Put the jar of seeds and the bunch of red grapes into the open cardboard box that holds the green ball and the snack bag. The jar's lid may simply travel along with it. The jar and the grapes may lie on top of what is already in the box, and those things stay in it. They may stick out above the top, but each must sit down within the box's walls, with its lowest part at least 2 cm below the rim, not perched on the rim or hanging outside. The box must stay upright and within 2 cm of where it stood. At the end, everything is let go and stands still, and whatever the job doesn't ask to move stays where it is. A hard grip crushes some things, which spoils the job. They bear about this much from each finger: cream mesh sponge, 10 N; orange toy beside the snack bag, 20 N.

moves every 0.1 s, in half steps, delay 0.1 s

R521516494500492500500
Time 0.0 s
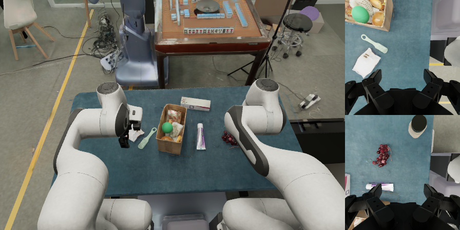C556 R572713364502600503503503400085e572631243 L447716361502600499502498400085e447631243

R541532489500482500500
R573558481500472500500
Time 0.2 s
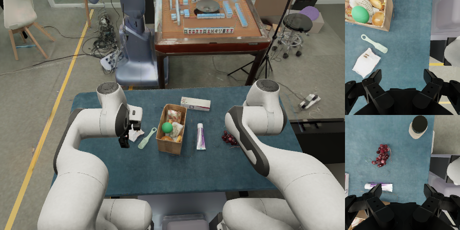C556 R574715363502600502508502400085e572631243 L447716361502600499502498400085e447631243

R585568477500464500500
R591572474497460501500
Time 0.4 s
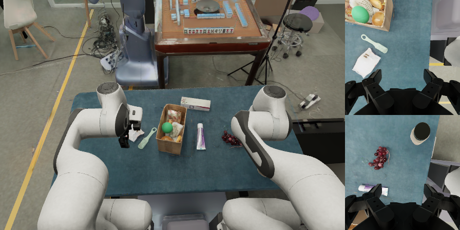C556 R582721361501600502520502402085e574632242 L447716361502600499502498400085e447631243

R590570476497458501500
R591570479500460500500
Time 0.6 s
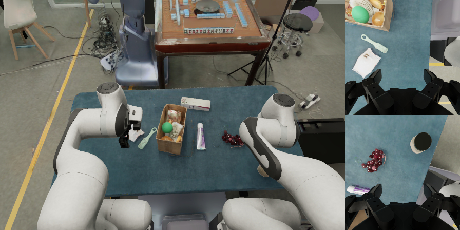C556 R591728358501600501535501406085e575631243 L447716361502600499502498400085e447631243

R591572479500460500500
R585570477500462500500
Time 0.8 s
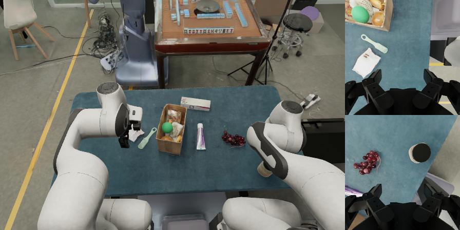C556 R600736355501600501548500413085e576630245 L447716361502600499502498400085e447631243

R583566480499464502500
R570556484500472500500
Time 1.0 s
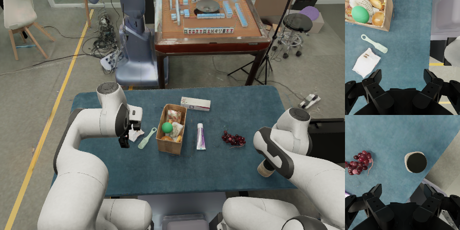C556 R607741353501600500558500418085e578629248 L447716361502600499502498400085e447631243

R560546485500480500500
R542532492500490500500
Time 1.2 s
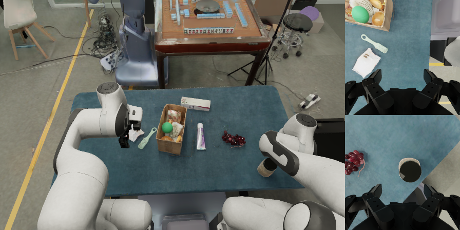C556 R616748351500600500568500426085e580627253 L447716361502600499502498400085e447631243

R534526492
R518514498
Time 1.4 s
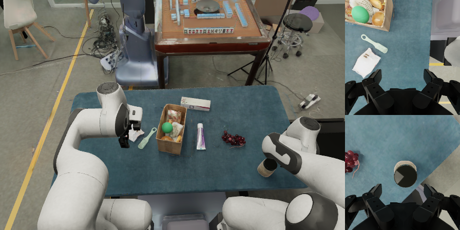C556 R620751350499600500569501428085e581626256 L447716361502600499502498400085e447631243

R507504500
hold
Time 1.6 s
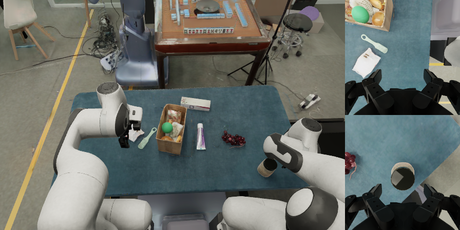C556 R621752349500600500569500428085e582626258 L447716361502600499502498400085e447631243

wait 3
R500524500
R498544499
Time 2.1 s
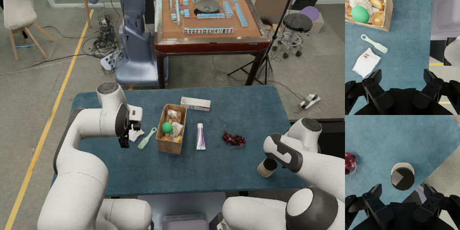C556 R621753349500600500569500428085e582626259 L447716361502600499502498400085e447631243

R500542500
R501530503
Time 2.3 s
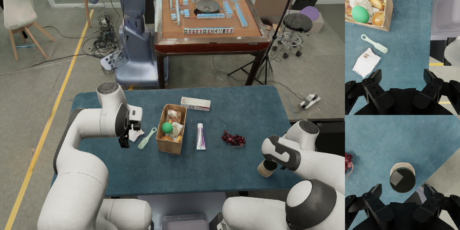C556 R621758349500600500570500428085e582625262 L447716361502600499502498400085e447631243

R502522501
R501530498
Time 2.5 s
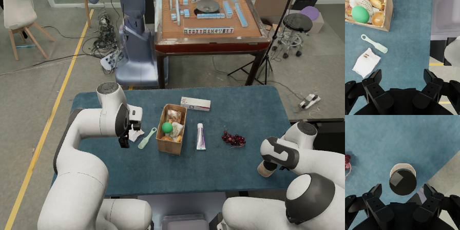C556 R621760349500600500570500428085e583625266 L447716361502600499502498400085e447631243

R499528502501500498500
R501516503
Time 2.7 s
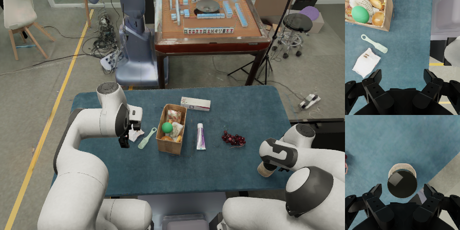C556 R621763349500600500570500428085e584624269 L447716361502600499502498400085e447631243

R500514500
R500514500
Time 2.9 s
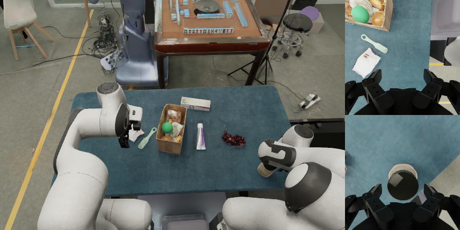C556 R621764349501600500570500428085e584624271 L447716361502600499502498400085e447631243

R502516501
R499518502
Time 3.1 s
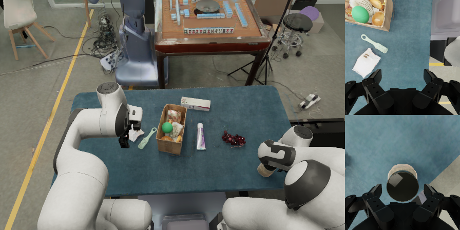C556 R621766349501600500570500428085e584624272 L447716361502600499502498400085e447631243

R502516501
R500510500
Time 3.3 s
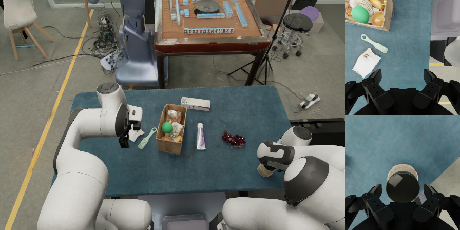C556 R621767349501600500570500428085e584624274 L447716361502600499502498400085e447631243

hold
hold
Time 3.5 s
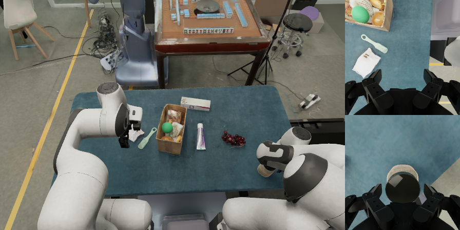C556 R621768349501600500570499428085e585624276 L447716361502600499502498400085e447631243

hold
R500500500499500502460
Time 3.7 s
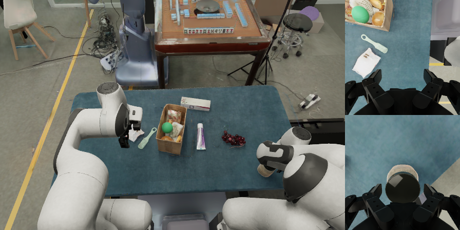C556 R621768349501600500570500428085e585624276 L447716361502600499502498400085e447631243

R500500500499500502460
R500500500500500500460
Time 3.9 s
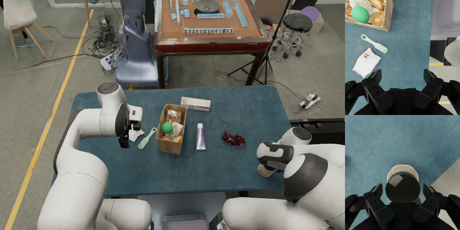C556 R621768349501600500570500428078e585624276 L447716361502600499502498400085e447631243

R500500500500500500460
R500502500500500500460
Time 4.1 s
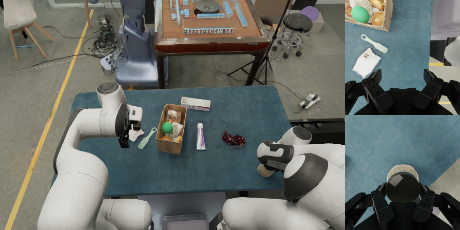C556 R621768349500600500570500428062e585624276 L447716361502600499502498400085e447631243

R500502500500500500460
R500502500500500500460
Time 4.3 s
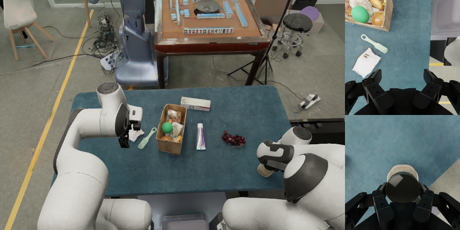C556 R621768349500600500570500428061e585624276 L447716361502600499502498400085e447631243

R500502500500500500460
hold
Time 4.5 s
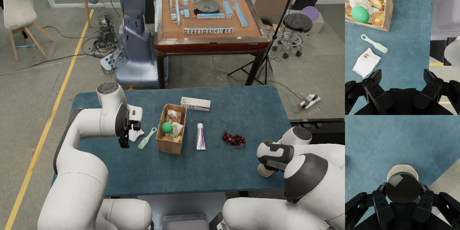C556 R621768349500600500570500428061e585624275 L447716361502600499502498400085e447631243

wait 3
R500468500
R500434500
R493386503
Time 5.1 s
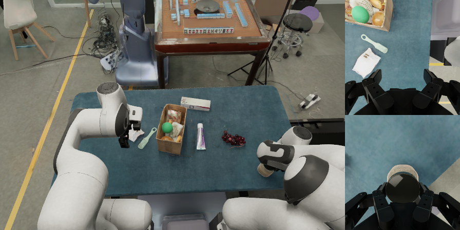C556 R621765350500600500570500428061e584624271 L447716361502600499502498400085e447631243

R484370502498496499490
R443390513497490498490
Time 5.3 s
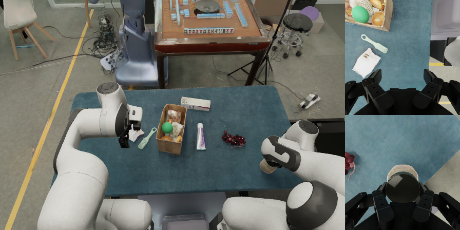C556 R620753350500600501570501429061e582626258 L447716361502600499502498400085e447631243

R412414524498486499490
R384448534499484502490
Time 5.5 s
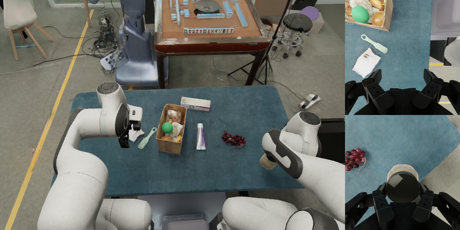C556 R613742352501600500574500432061e580629248 L447716361502600499502498400085e447631243

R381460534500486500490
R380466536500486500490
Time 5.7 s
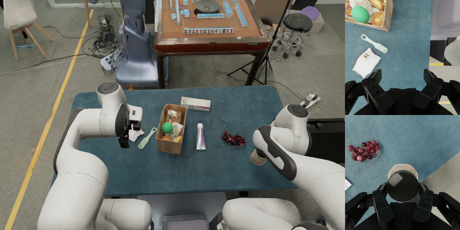C556 R601737355500600500578500437060e581631246 L447716361502600499502498400085e447631243

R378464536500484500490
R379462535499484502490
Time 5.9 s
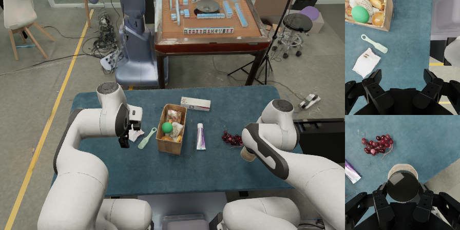C556 R588734359500600501582500442060e583630246 L447716361502600499502498400085e447631243

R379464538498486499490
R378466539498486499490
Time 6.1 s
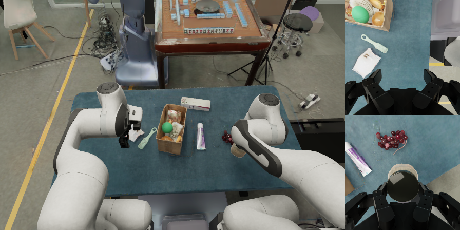C556 R575731363500600500585500447060e584629249 L447716361502600499502498400085e447631243

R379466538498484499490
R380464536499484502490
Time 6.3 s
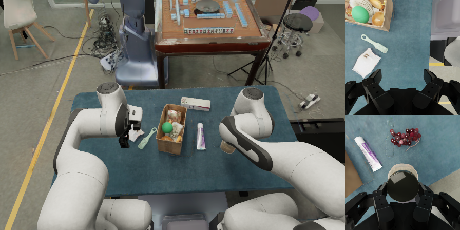C556 R562728367501600500588500453060e584627255 L447716361502600499502498400085e447631243

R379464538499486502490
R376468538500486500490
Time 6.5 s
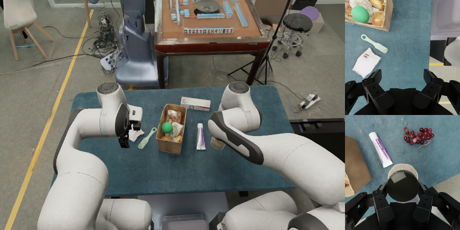C556 R550724370500600500591500458060e582625261 L447716361502600499502498400085e447631243

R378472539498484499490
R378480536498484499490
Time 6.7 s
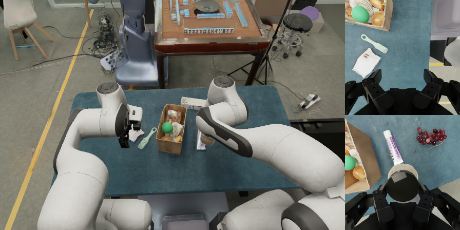C556 R536722374500600500593500464060e579624268 L447716361502600499502498400085e447631243

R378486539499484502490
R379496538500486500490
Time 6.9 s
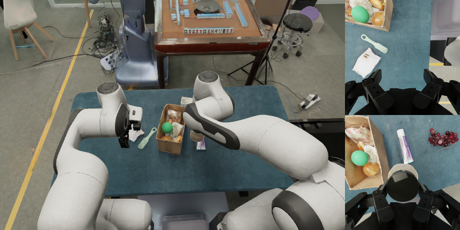C556 R523720378500600500595500470060e575623275 L447716361502600499502498400085e447631243

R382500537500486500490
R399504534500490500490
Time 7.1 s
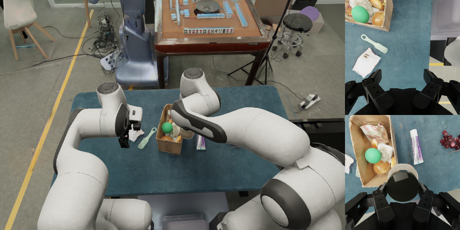C556 R514721381500600500597500474060e571623281 L447716361502600499502498400085e447631243

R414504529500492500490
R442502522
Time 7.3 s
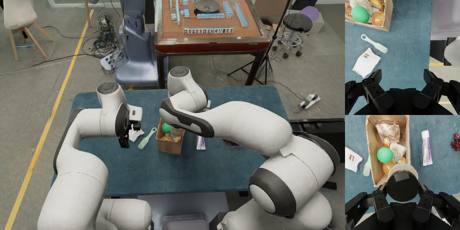C556 R500722385500600500598500479060e565624290 L447716361502600499502498400085e447631243

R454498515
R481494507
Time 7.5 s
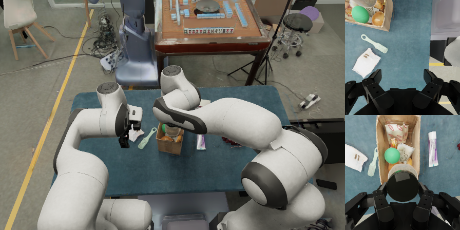C556 R494723387500600500598500481060e562625294 L447716361502600499502498400085e447631243

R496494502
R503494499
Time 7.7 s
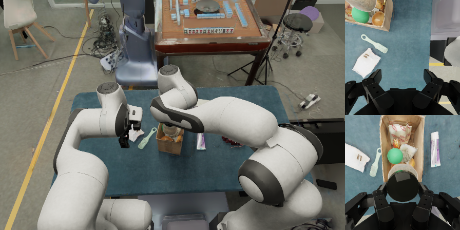C556 R492723388500600500598500481060e561625295 L447716361502600499502498400085e447631243

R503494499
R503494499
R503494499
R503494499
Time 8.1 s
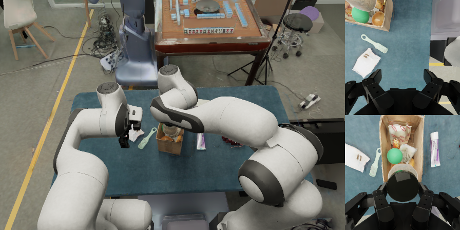C556 R493723388500600500598500481060e561625295 L447716361502600499502498400085e447631243

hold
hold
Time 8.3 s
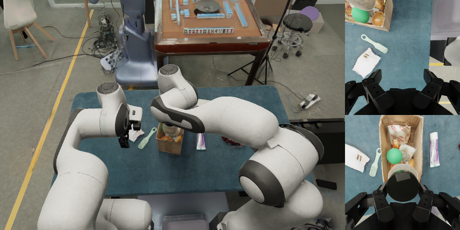C556 R493722388500600500598500481060e561625295 L447716361502600499502498400085e447631243

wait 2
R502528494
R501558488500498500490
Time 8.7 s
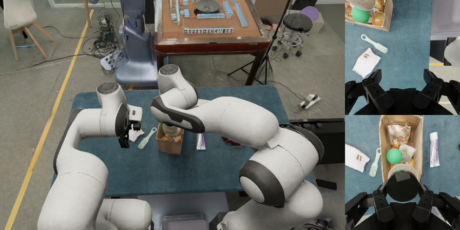C556 R493722388500600500598500481060e561625295 L447716361502600499502498400085e447631243

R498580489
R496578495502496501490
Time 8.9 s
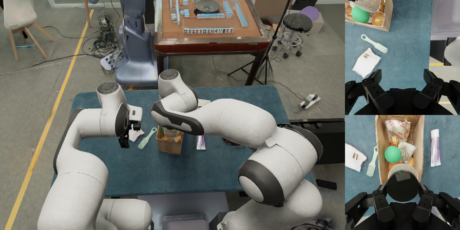C556 R493730386501600499598499481060e560625296 L447716361502600499502498400085e447631243

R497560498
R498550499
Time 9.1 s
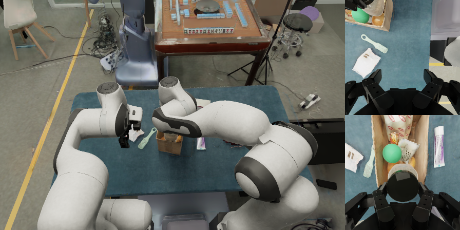C556 R493737385501600500598499482060e559626298 L447716361502600499502498400085e447631243

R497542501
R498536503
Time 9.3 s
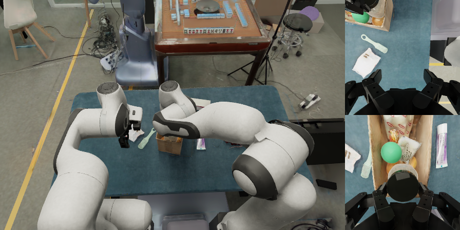C556 R493742385500600500599500483060e558626300 L447716361502600499502498400085e447631243

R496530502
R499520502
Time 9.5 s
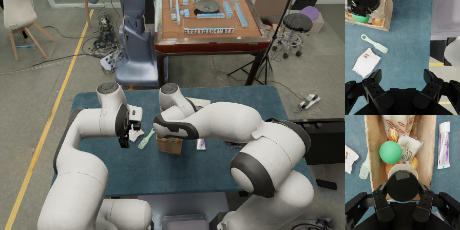C556 R493745385500600500599500483060e557627301 L447716361502600499502498400085e447631243

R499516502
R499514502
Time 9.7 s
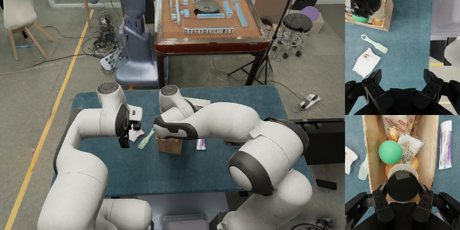C556 R493747385500600500599500483060e556627302 L447716361502600499502498400085e447631243

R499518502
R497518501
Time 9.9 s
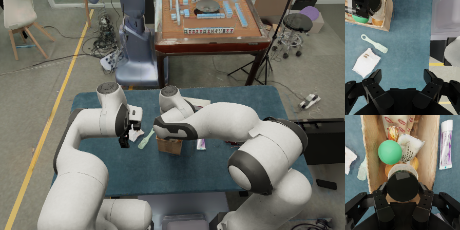C556 R493749385500600500599500483060e556628303 L447716361502600499502498400085e447631243

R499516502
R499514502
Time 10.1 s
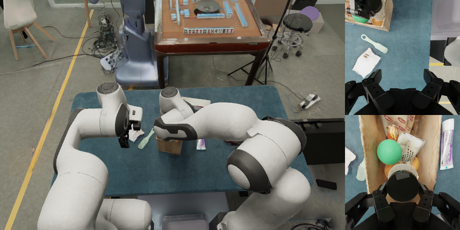C556 R493750385500600500599500483060e555628303 L447716361502600499502498400085e447631243

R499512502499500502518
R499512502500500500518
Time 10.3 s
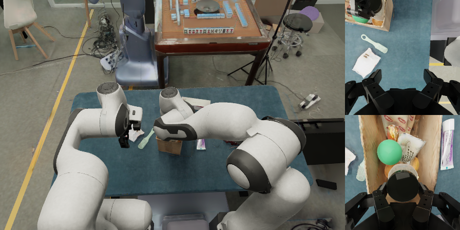C556 R493750385500600500598500483060e555628303 L447716361502600499502498400085e447631243

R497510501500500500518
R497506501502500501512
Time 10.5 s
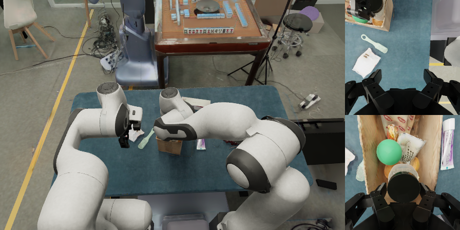C556 R493751385500600500598500483070e555628304 L447716361502600499502498400085e447631243

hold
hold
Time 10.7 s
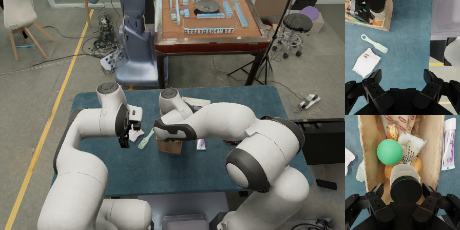C556 R492751385500600500599500483078e555628304 L447716361502600499502498400085e447631243

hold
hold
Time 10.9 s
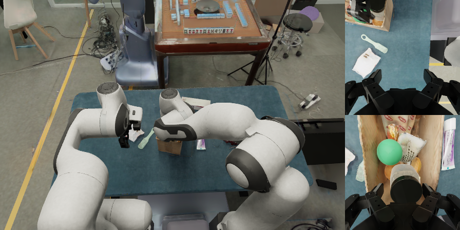C556 R493752385500600500599500483078e555628304 L447716361502600499502498400085e447631243

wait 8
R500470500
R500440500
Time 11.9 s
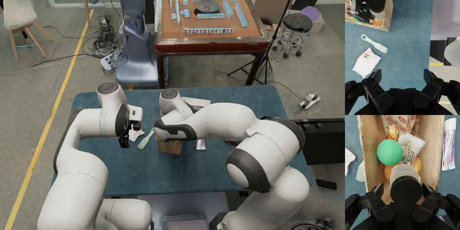C556 R492751385500600500598500483078e555628303 L447716361502600499502498400085e447631243

R535418502498484499507
R569422505497470501507
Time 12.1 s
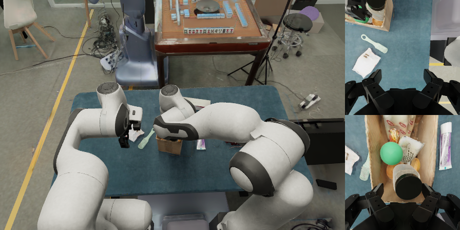C556 R493744385500600501599500485079e558627300 L447716361502600499502498400085e447631243

R607466513497460501505
R618498513498452499500
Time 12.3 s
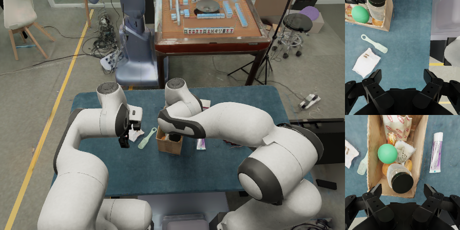C556 R502736386500600500600500498085e562625295 L447716361502600499502498400085e447631243

R620524510498448499500
R617522515502448501500
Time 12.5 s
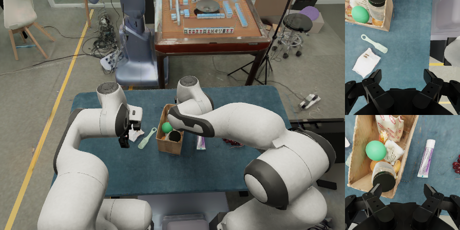C556 R514738387500600499599500517085e565624292 L447716361502600499502498400085e447631243

R617526515502450501500
R614534513500450500500
